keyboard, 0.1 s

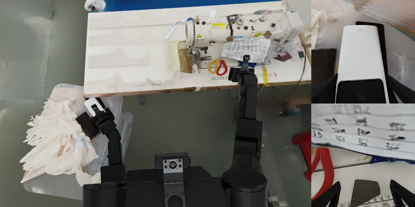R 415 1090 621, 3 70 71, 100 1 -6, 73. L -324 1182 420, -46 63 63, 81 1 59, 67. Camera 1108, -2 93 37, 100 2 0

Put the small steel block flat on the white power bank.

L> d7 r1 s10 e1 x19
